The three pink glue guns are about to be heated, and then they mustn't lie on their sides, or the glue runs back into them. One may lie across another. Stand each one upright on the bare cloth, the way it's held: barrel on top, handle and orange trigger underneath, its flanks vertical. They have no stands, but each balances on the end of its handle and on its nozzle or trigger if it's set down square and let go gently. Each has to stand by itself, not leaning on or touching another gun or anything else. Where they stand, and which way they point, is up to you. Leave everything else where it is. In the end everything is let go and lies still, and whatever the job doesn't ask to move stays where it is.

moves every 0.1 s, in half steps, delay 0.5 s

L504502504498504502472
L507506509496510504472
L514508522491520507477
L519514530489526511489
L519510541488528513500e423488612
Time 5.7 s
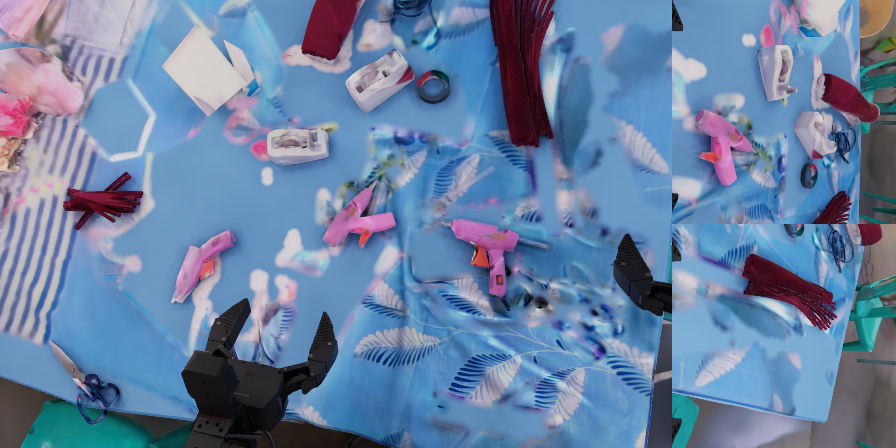C570 R557679288492561579599499511108e571668168 L437679268513558580598503482108e410664143

L524514537486532513500e420474617
L513512544486530515500
L524516539484532514500
L525514541486532515500e435434611
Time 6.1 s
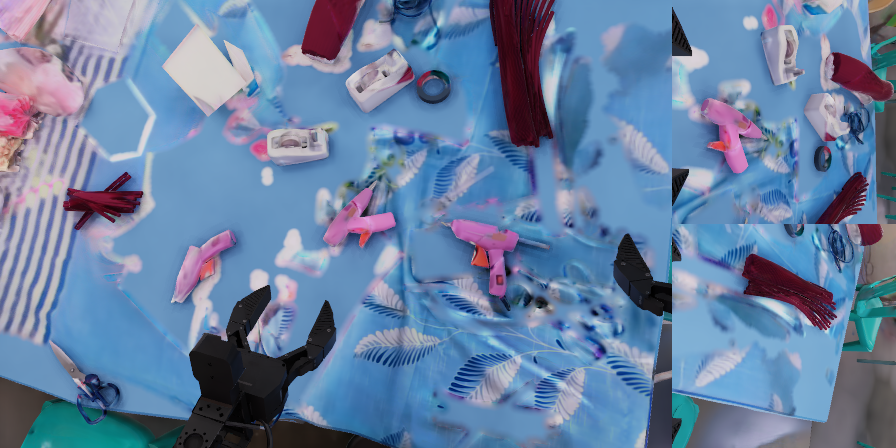C570 R557679288492561579599499511108e571668168 L439681271519563575596506471081e404664152

L524518537486532515500e437420605
L517518540486532515500
L522518537484532512500
L522518539484532514500
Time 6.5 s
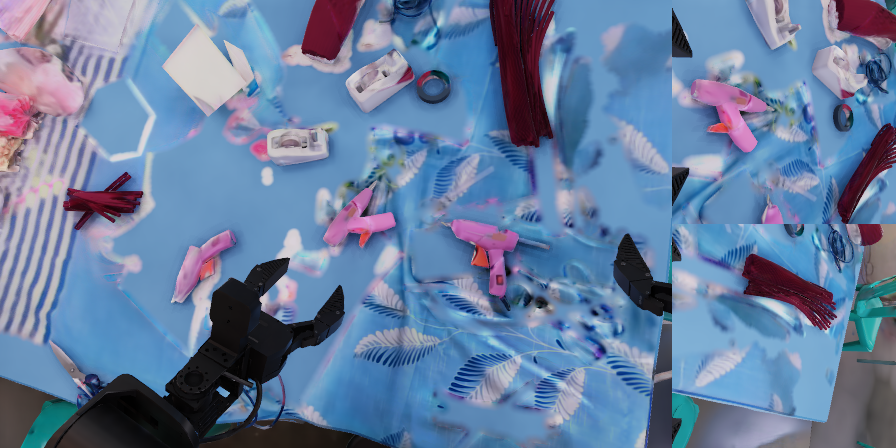C570 R557679288492561579599499511108e571668168 L444684278529573562585509449081e390659175

L522518537484532514500
L522516537486532515500
L522518539486532515500
L522518537486530515500
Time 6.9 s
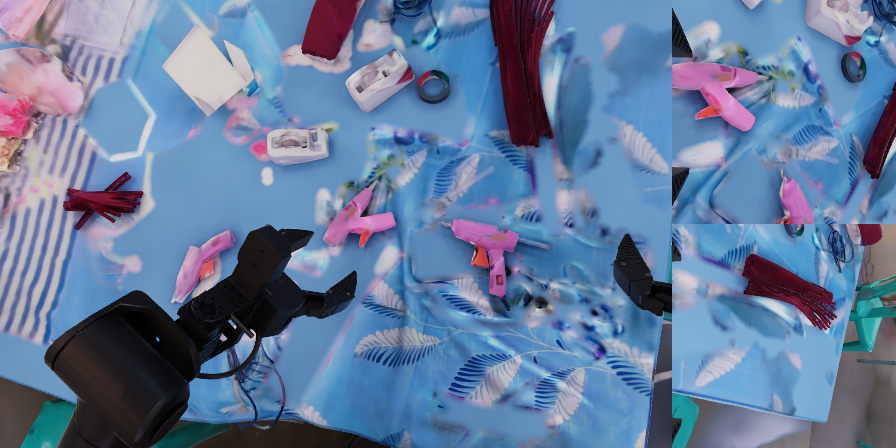C570 R557679288492561579599499511108e571668168 L450688285535582545569510429081e380644196

L517514530488526513500
L511510523491518509500
L508510521493514507500
L510510517493514507500
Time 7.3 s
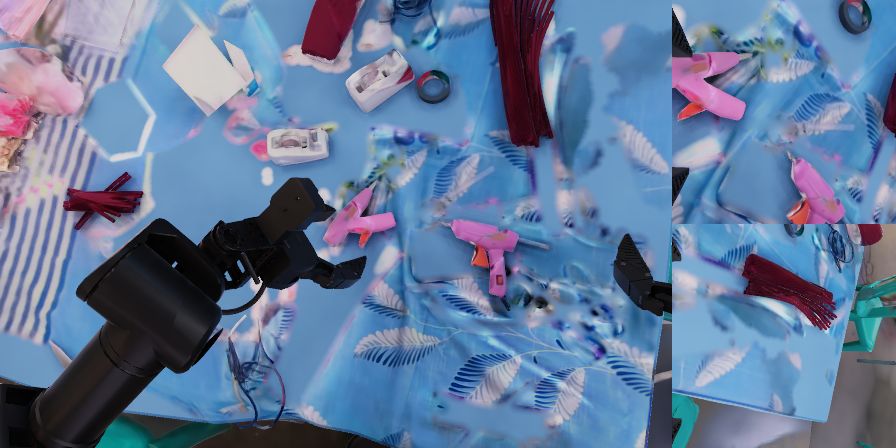C570 R557679288492561579599499511108e571668168 L455691292536589527549506413081e382632214

L508508515493512505500
L507506513496510504500
L503506512497510506500
L507506511495510505500
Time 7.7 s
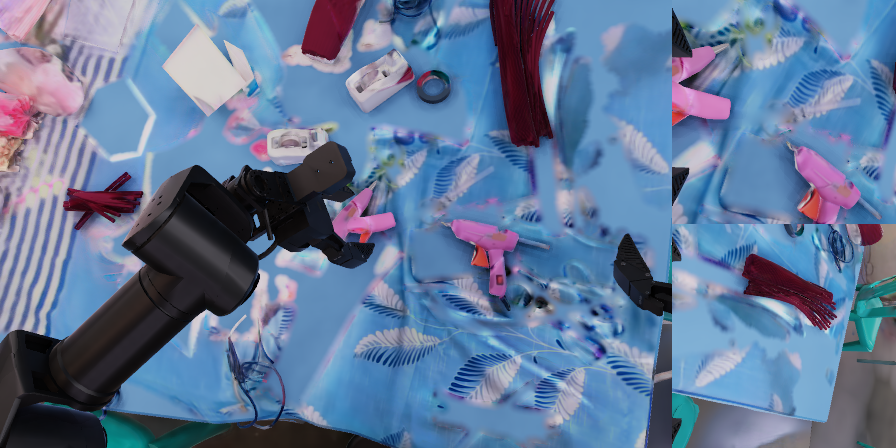C570 R557679288492561579599499511108e571668168 L459694297532594513533502406081e389626226

L509506511496510504500
L503504508498506502500
L500502504
hold
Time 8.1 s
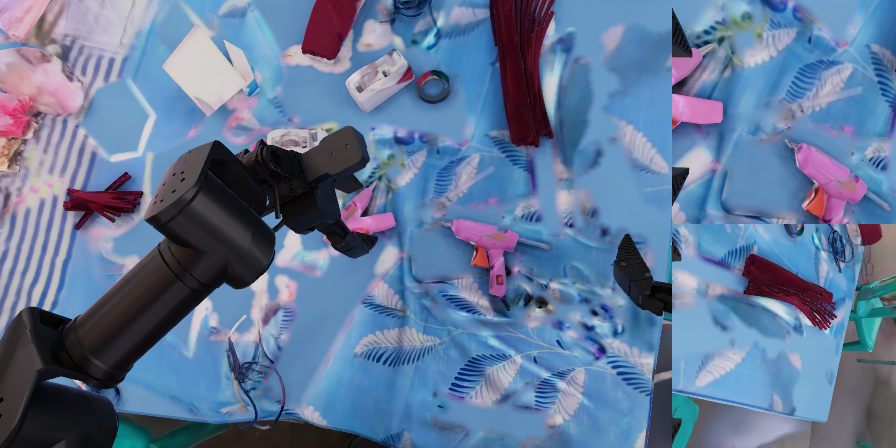C570 R557679288492561579599499511108e571668168 L460695300530595507525499403081e394623231

hold
hold
L506512499500500500476
L510524499500500500476
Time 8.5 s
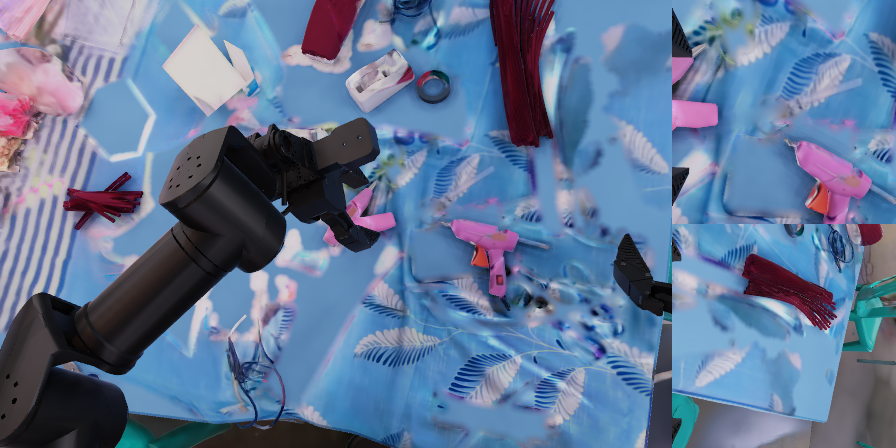C570 R557679288492561579599499511108e571668168 L461696302528596503519497402081e397622234

L517544496498500500481
L521556496498498500493
Re524492499 L517558494
Re530492498 L512554497
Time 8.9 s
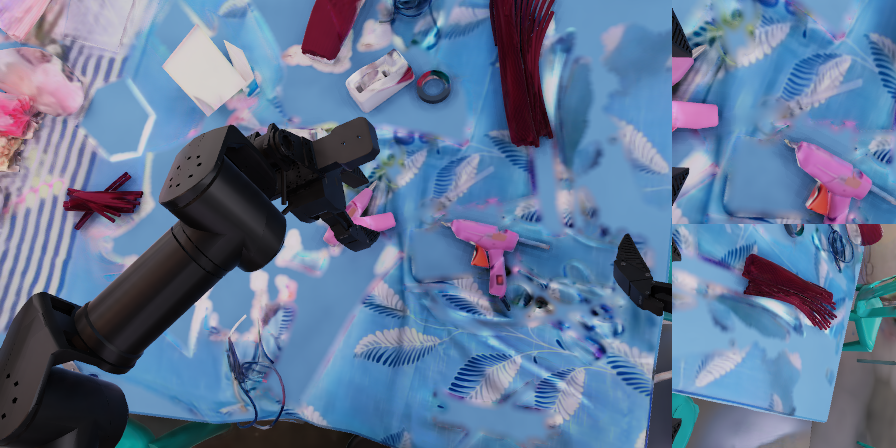C570 R557679288492561579599499511108e571668168 L462696302528596503519497402078e398622234

R510504499 L506536501
R504500500 L504522498
L500510500500500502460
Re518494500 L502506498500500500460
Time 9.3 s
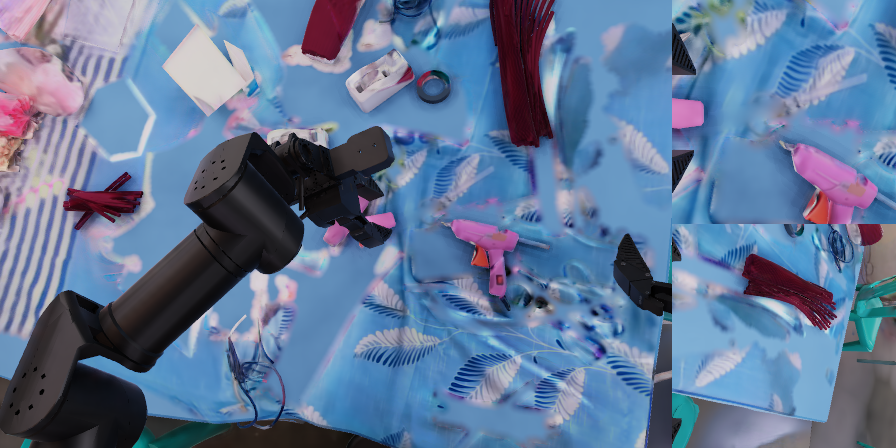C570 R556678288491560579599499512108e572668168 L465705302528596502520497402057e401626235

Re518494498 L500502498500500500466
R506502501 L500500498500500500484
L500500498500500500486
L498502500500500500486
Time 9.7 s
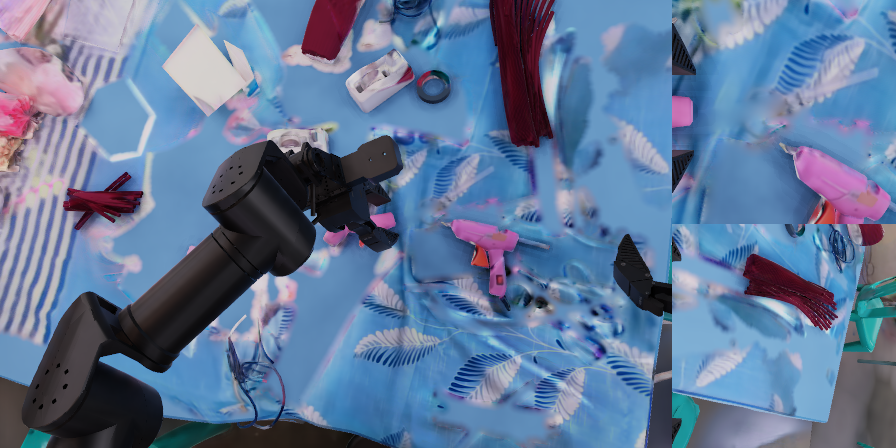C570 R557679288491561579599499512108e574668168 L466712302528596502520496402052e403629234

L498502500500500500486
L498486500
L498470500
L504444502502502500490
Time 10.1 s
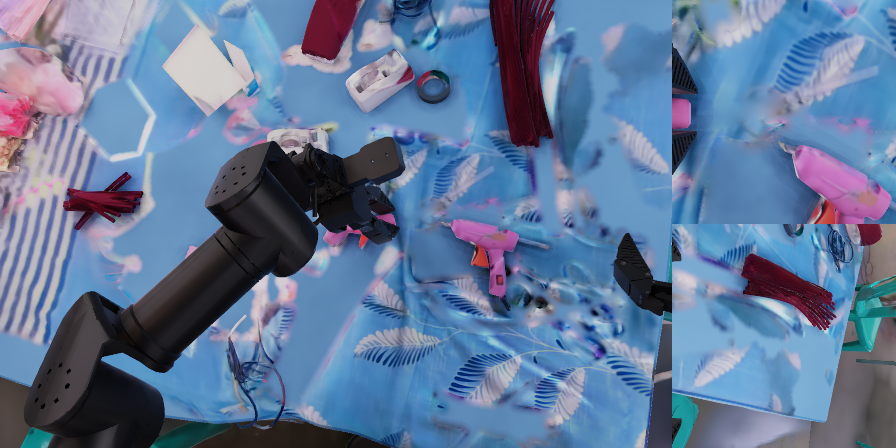C570 R557678288491560579599499512108e576667168 L467712302528596502520497402028e404629235

Re522492499 L506428503504504502490
Re529490497 L506446503504504500490
L506466497509514505490
R496500498 L507472489515522512490
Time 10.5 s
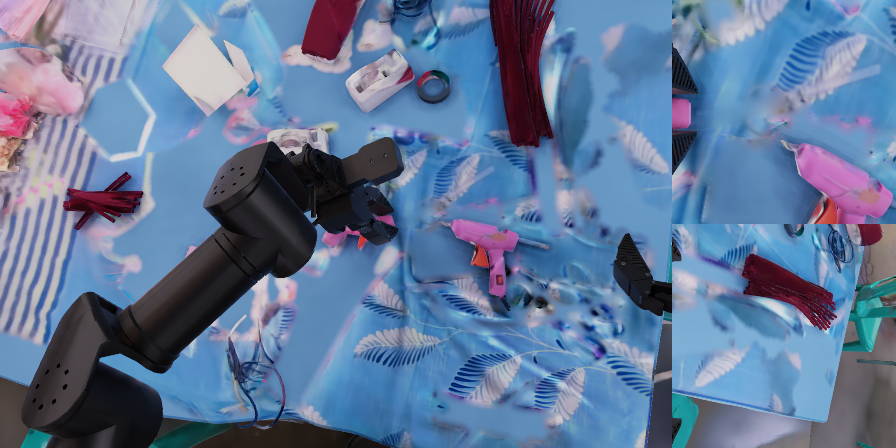C570 R557679288491560579599499512108e577667168 L466711301528596502520496402028e403629235

R494500497 L516472488520528514490
R496498500e528488499 L516480484520530514490
Re532486500 L516484482520530514490
R504504498 L516484484520532514490
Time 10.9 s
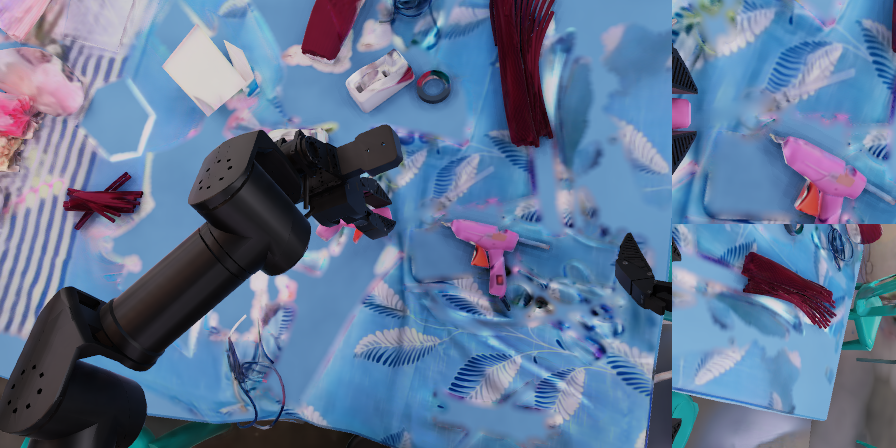C570 R558679288492560579599499511108e580666167 L467700301526596503517499401028e401624235

L516484484520532514490
L514486482520532516490
Re524488499 L514486482522532517490
Re528486499 L514484482520532514490
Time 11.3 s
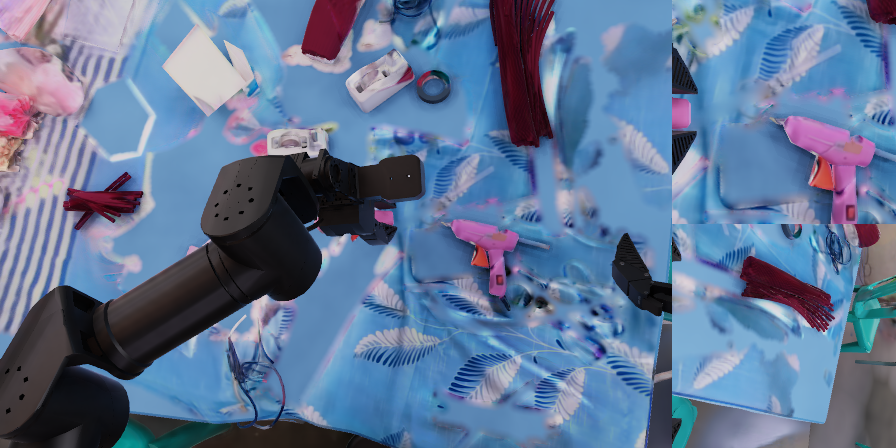C570 R557678288491560579599499512108e581665167 L469696298518598513497513401028e398620235

R504502500 L514484482520530514490
L514484482520530516490
R490496499500496502460 L516486480520532516490
R482492498500490504460 L518486482520532514490
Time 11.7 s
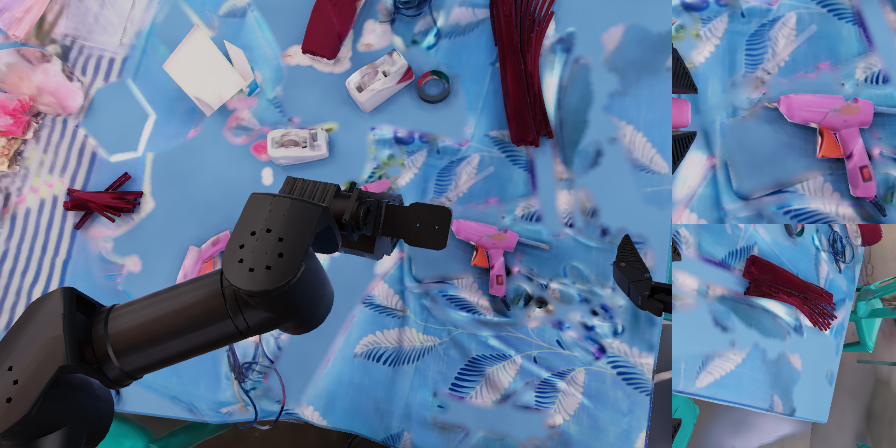C570 R557678288491560579599499512108e583664167 L471693295511596525473527408028e397616236

R468482494501480508460e544476503 L516486480520532516490
R459474493501474510470e554468504 L514486482520532516490
R455474491501472510487 L516486480520532516490e502486502
R449470492501468512495 L514486482520530516490e504488504
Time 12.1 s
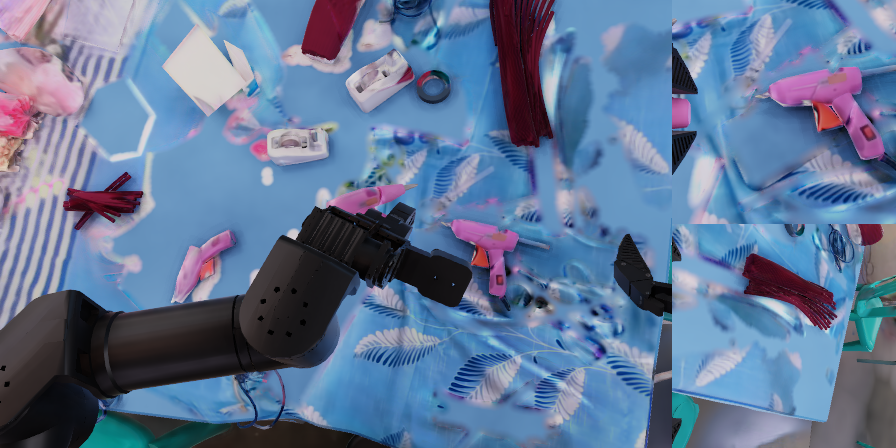C570 R557679288491561579599499512106e586663167 L474690292506592538450536421028e396612236

R449468492501468512500 L517488478520530514490
R452466494503470510500 L516486482520530514490
R447468492503468512500 L514488480518532516490
R445472490501468512500 L514486482520532516490
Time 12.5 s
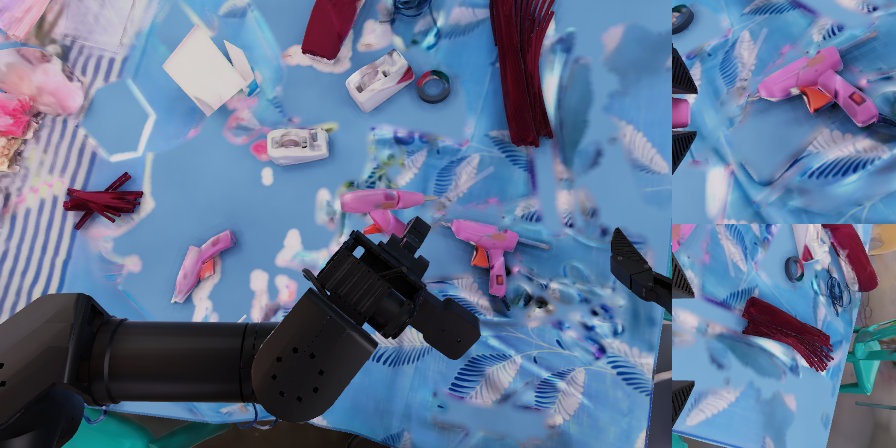C570 R548675286474560576596506528062e593659168 L477687289506586550430539441028e397608237

R447472492501468512500 L514486482520530516490
R447470492501468512500 L514488482520530516490
R447470492501468512500 L514488482520530516490
R445470492501468512500 L512488481520530518490
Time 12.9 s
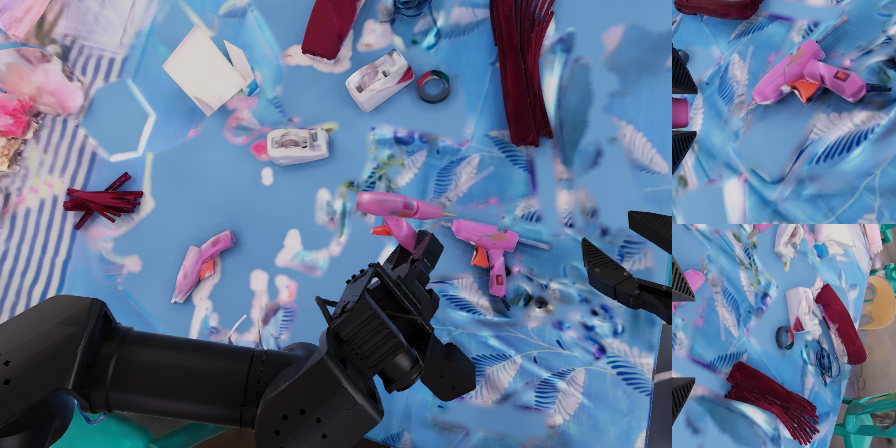C570 R535669283450555567585515551059e599654171 L480684286509578561415538464028e397605238

R448472494501470510500 L512488483520530516490
R456474497501474510500 L510488485516526514490
R468480498501480508500 L507492489511518509490
R476484499501486506500 L509492491511514507490
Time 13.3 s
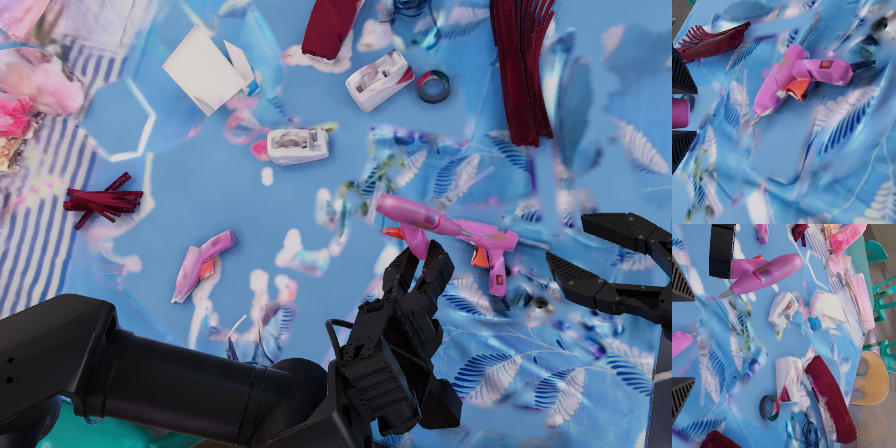C570 R522664280430550551567522571059e603649177 L483681282516569570406531490028e399600239

R478486499501488506500 L507494491509514507490
R480486500502488504500 L505496493507512507490
R484488500500490504500 L504492496507510505490
R488488503500494504500 L505496495505508505490
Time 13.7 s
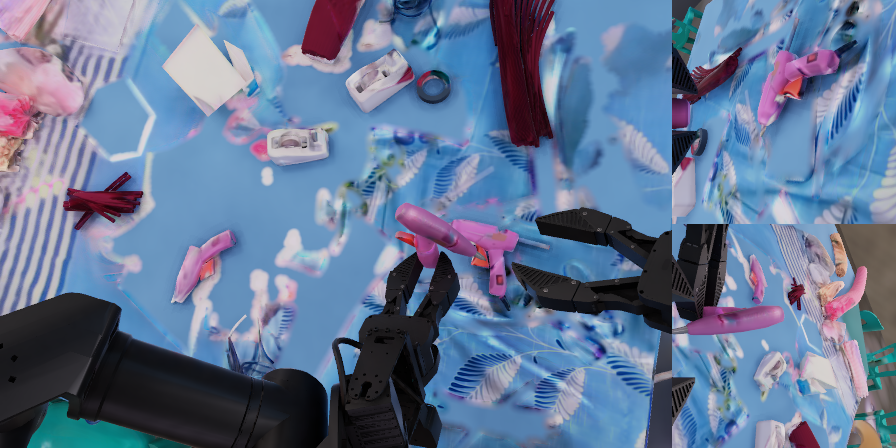C570 R512659278417543534548527583059e604647185 L485678279523562575403521512028e400596240

R492492503502496504500 L504496496504506504490
R490492501502494504500 L504496496505506505490
R488492499500494504500 L506494497506508503490e496500498
R488490501500494504500 L505496495504508502490e494500497
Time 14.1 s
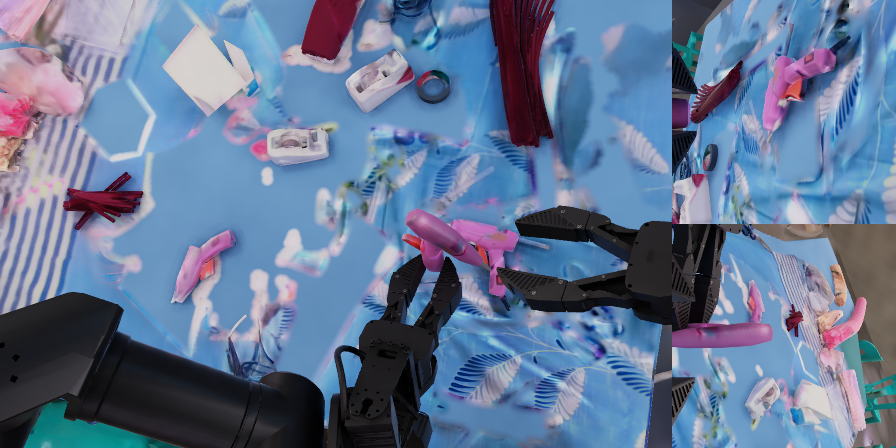C570 R507656277412540526539528588059e604646189 L487677278527558577404516522028e401595240

R494492503 L502496498
R500496504
R502496502
hold
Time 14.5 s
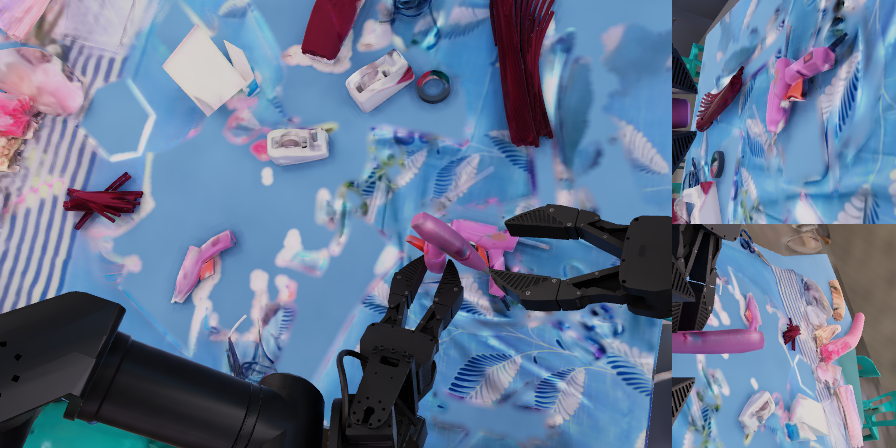C570 R505655276410538521534529590059e603645191 L487677277529556578404512527028e402594240

hold
hold
hold
hold
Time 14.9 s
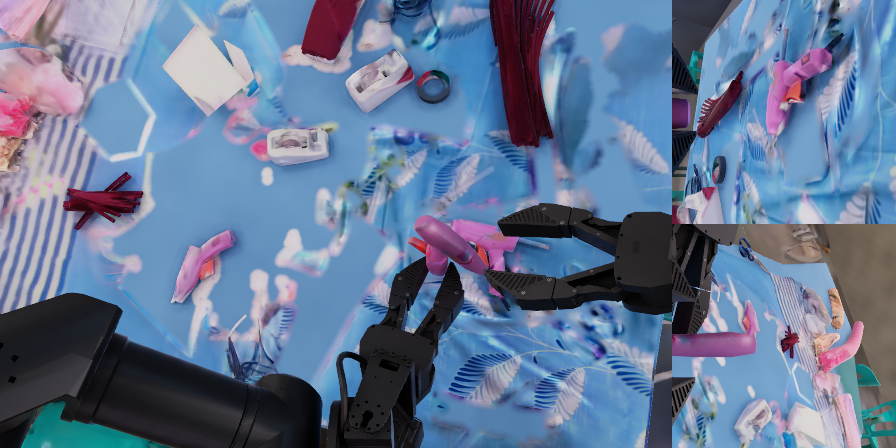C570 R503654276409538519531529590059e602645192 L488676277530556577405511529028e401594240

hold
hold
hold
R487506505
R477512509
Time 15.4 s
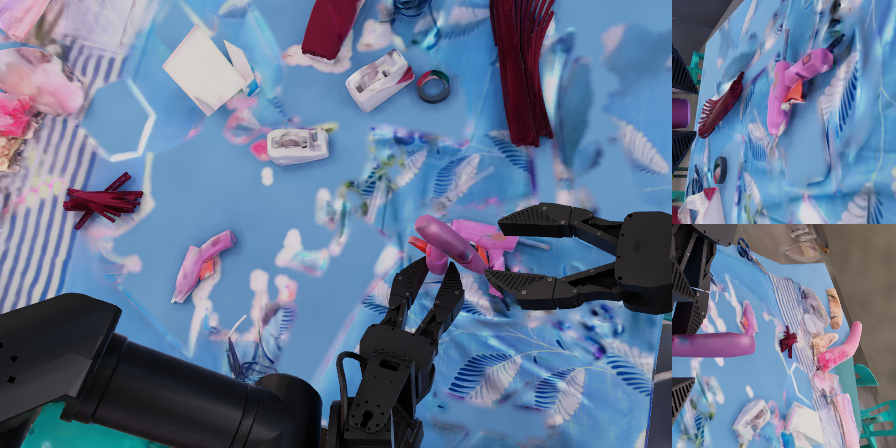C570 R503654276409537519531529590059e602645193 L488676277530555578405511529028e401594240

R456518513502500502500
R446522518502502504500
R446520512
R455514509
R469506506500498500460
R479502504500498500460
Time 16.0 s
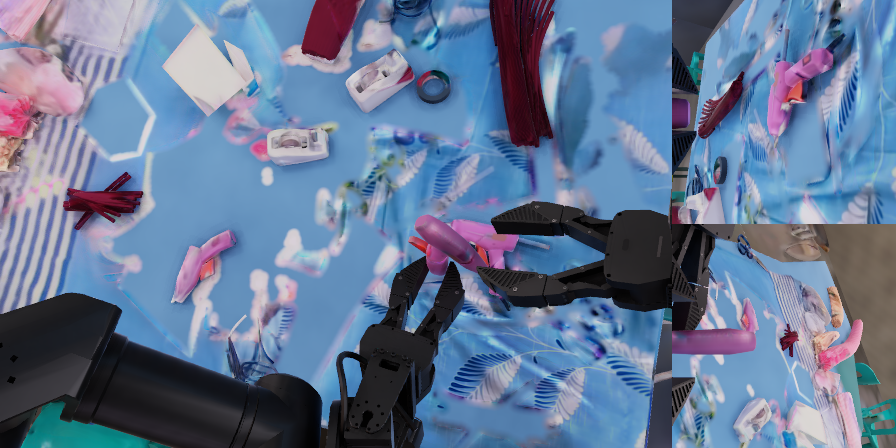C570 R500656278409537520532529590059e600646194 L488676277530555578405511529028e401594240

R492500503502500500468
R496500500500500500486
R498500500500500500493
R498498500500500500493
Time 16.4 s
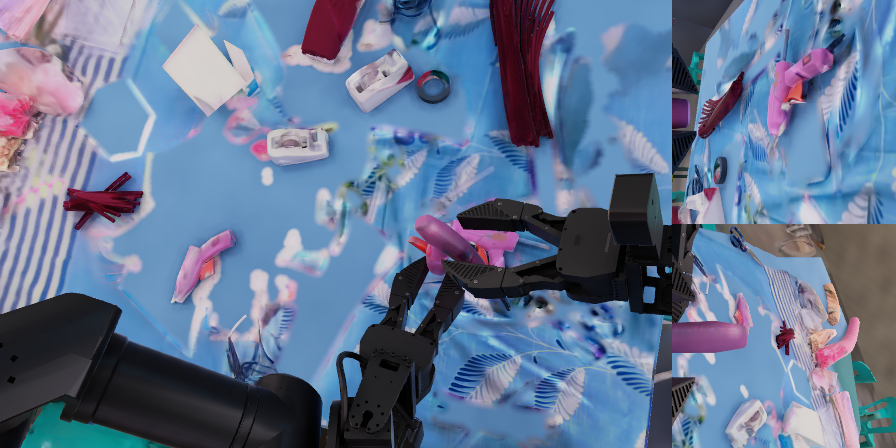C570 R491660280409536520532530590055e594650197 L488676277530555578405511529028e401594240

R498498500500500500493 L502500500502500500529
L500500500502500500529
L495496489498500500523
R498496502 L490488481498500500509
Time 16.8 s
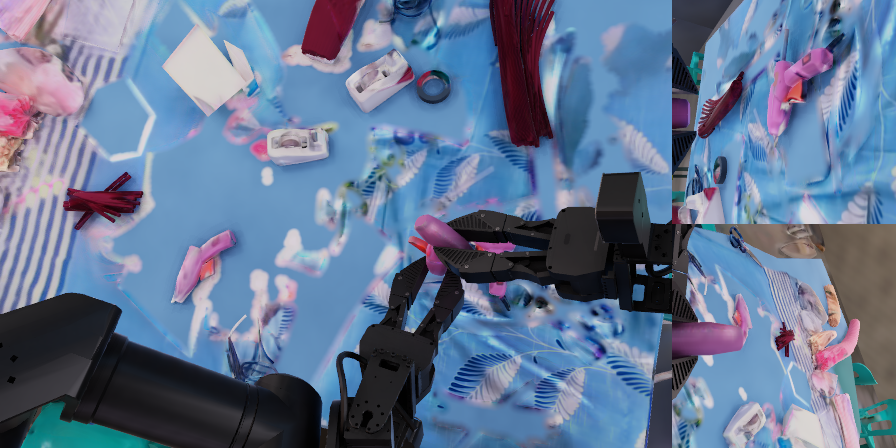C570 R490660281409536520532530590025e593650198 L488676277530555578405511529028e401594240

L484474464
L478466449
L485474460
R508498499 L485474460
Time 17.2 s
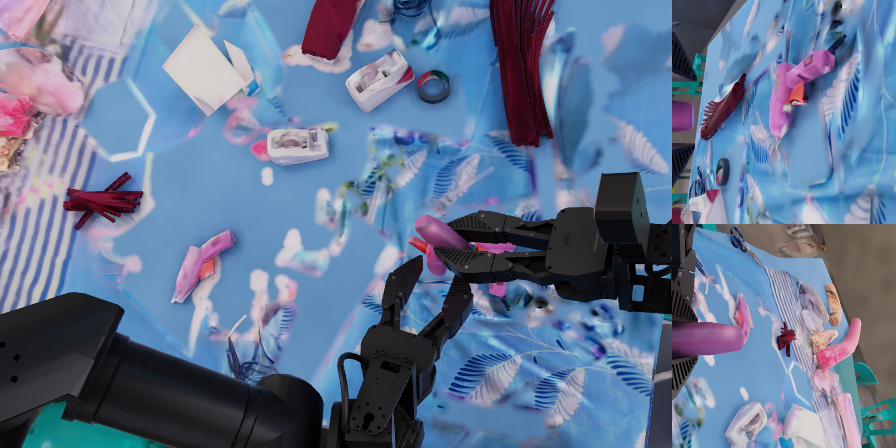C570 R490661281409536520532530590025e593651198 L488676276531555578405511530050e401594240

R514496498 L480466451
R514496500 L485472458
R526502505501500492490 L489480471
R541508511500498484490 L489484475e485506490
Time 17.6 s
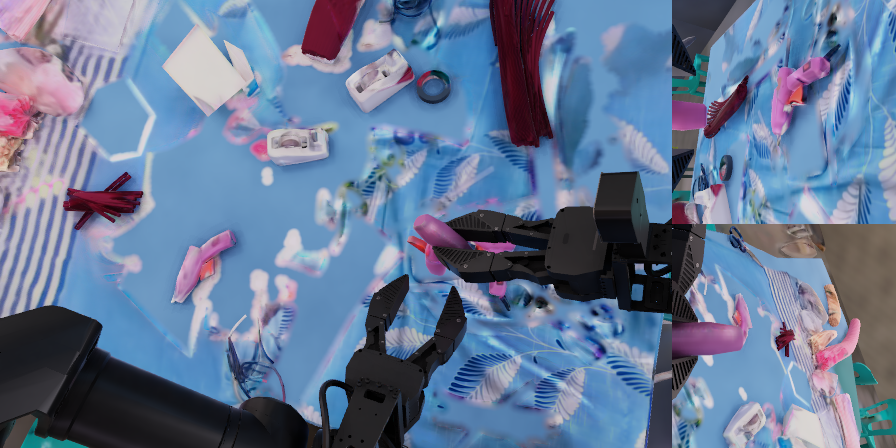C570 R489660281409536520532530590025e593650198 L485670269531555577405511530056e397591238

R547518528499496474490 L492492485e489508493
R544532539496496465490 L499498494
R543536543496494461490
R541534543498494462490
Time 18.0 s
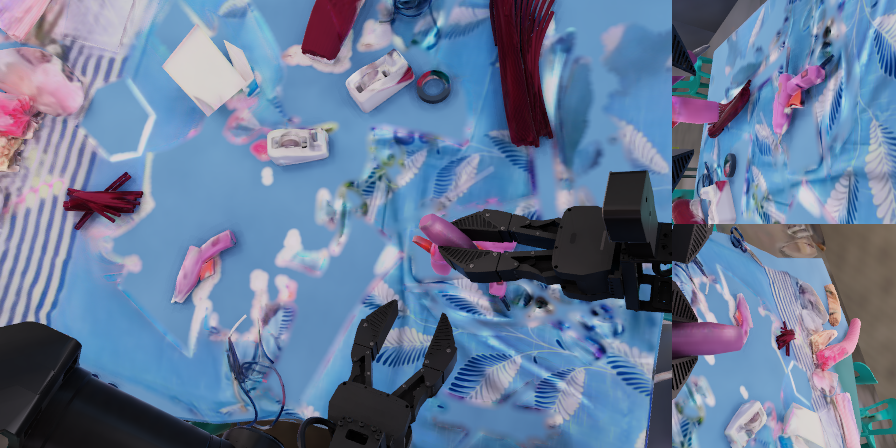C570 R492660281409537520532530590025e594649198 L482665261531555577405511530056e394590235

R543536545498496462490
R541536543496494463490
R539536543496494463490
R541536545496494461490
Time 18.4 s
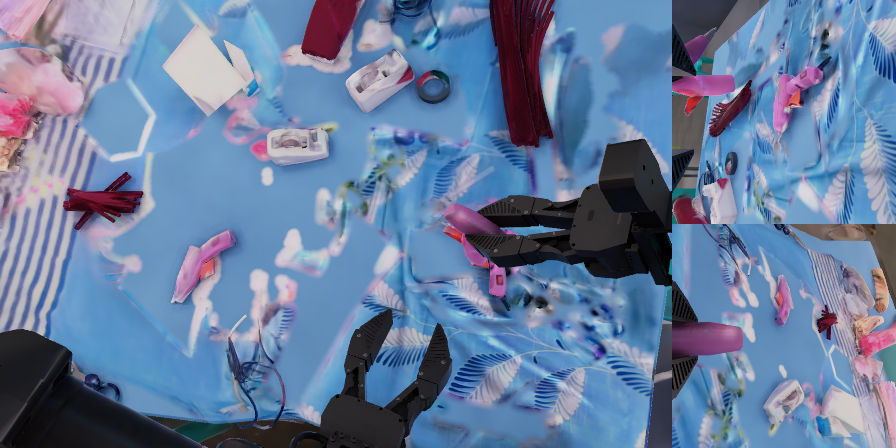C570 R500666286418555516535525590025e596642206 L481663258531555577405511530056e392590234

R541536543496494461490
R543536543496496461490
R544538541496496461490
R543538543496494461490
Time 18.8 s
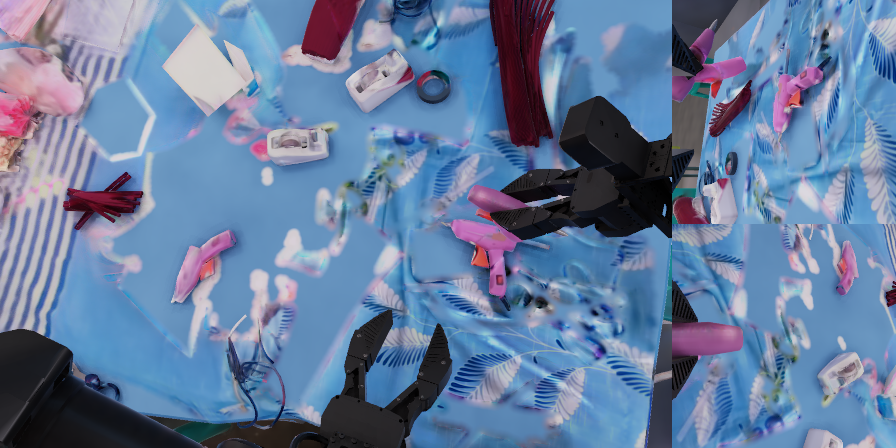C570 R509674295436576512537517591025e594630219 L481663258531555577405511530056e392590234

R543538543496494461490
R543538543498496462490
R525522525499498478490
R518526514498498486490
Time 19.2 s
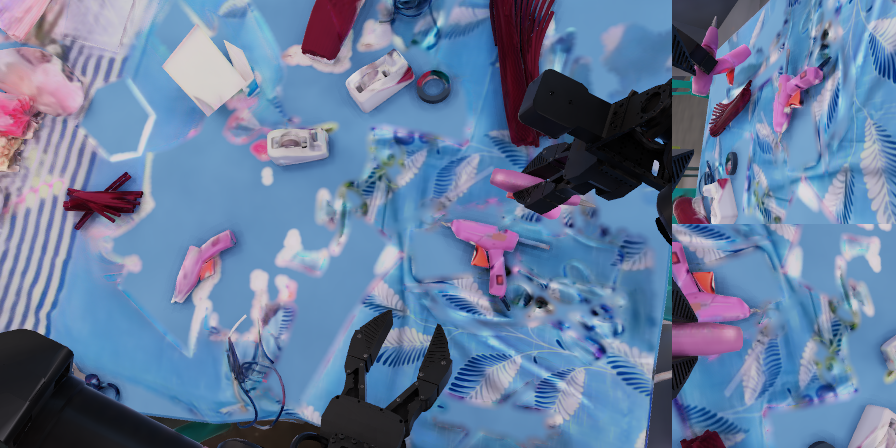C570 R518682303459591507537510592025e586620229 L481663258531555577405511530056e392590234

R522534517500498486490
R517534512497500488490
R507530505499500494490
R506528503
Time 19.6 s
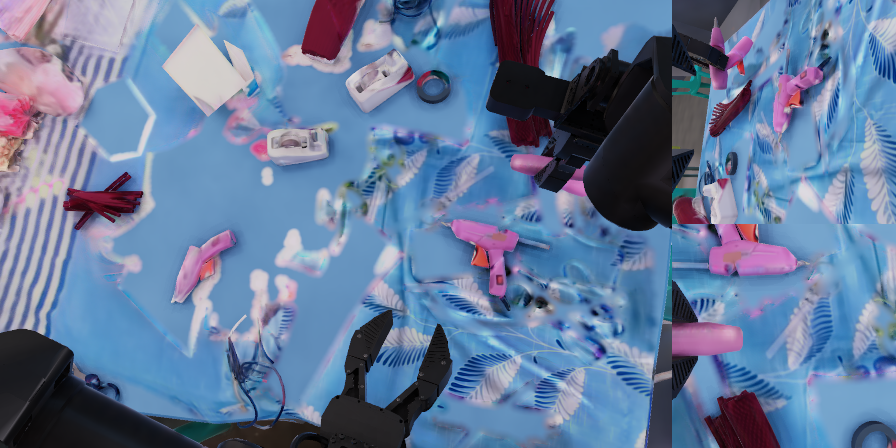C570 R526690311483598504535502594025e574613237 L481663258531555577405511530056e392590234

R506528499
R504522498
R502514500
R502512500
